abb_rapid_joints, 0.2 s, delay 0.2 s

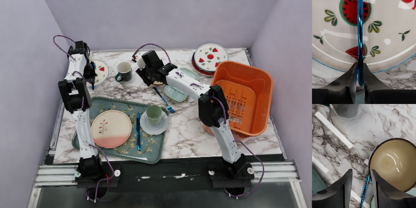R joints 40 132 117 -29 1 -11, 460 80 118, 55 45 -70, 73 -67 14, 32. L joints 10 145 133 -61 0 -2, 514 400 33, 27 7 -96, 20 -98 -2, 9. Camera -167 35 948, 49 0 -87, -1 -100 -1
T_ROB_R: MoveAbsJ [40.4,131.5,116.7,-28.8,1.1,-10.7], vmax, fine, tool0;
T_ROB_R: g_MoveTo 32.4;
T_ROB_L: MoveAbsJ [10.0,145.3,132.7,-61.0,-0.4,-1.6], vmax, fine, tool0;
T_ROB_L: g_MoveTo 9.4;

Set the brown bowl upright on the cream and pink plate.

T_ROB_R: MoveAbsJ [39.9,133.1,118.9,-30.4,2.3,-11.9], vmax, fine, tool0;
T_ROB_R: g_MoveTo 32.5;
T_ROB_L: MoveAbsJ [10.0,145.1,130.6,-58.1,-0.1,-2.8], vmax, fine, tool0;
T_ROB_L: g_MoveTo 28.3;
